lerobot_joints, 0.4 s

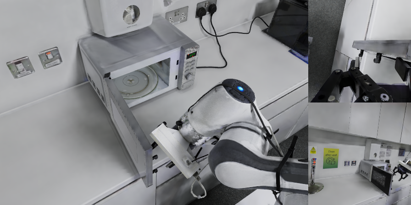R joints 29 -49 5 -160 16 137 98, 321 242 214, 31 32 -90, 90 22 38, 63. Camera -6 468 869, 58 -35 -73, -52 -86 0
{"j1.pos": 29.1, "j2.pos": -49.1, "j3.pos": 5.3, "j4.pos": -160.0, "j5.pos": 15.5, "j6.pos": 136.7, "j7.pos": 98.2, "grip.pos": 72}

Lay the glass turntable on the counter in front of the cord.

{"j1.pos": 28.7, "j2.pos": -48.1, "j3.pos": 5.5, "j4.pos": -158.8, "j5.pos": 15.8, "j6.pos": 136.3, "j7.pos": 98.2, "grip.pos": 71}
